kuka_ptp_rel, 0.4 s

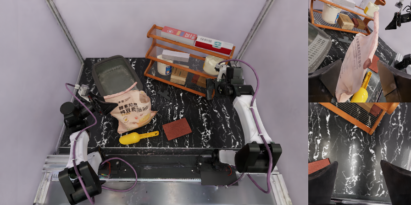R joints -1 72 68 -46 -5 -8, 318 -298 203, 64 8 -76, 15 -99 2, 85. L joints 22 49 22 31 72 -34, 249 230 241, 65 -76 3, -67 -55 50, 75. Camera -174 4 948, 51 2 -86, 1 -100 -2

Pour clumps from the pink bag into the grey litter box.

L: PTP_REL {A1 0.81, A2 4.65, A3 -1.75, A4 22.06, A5 0.77, A6 -8.05}
L: GRIP(74.3)
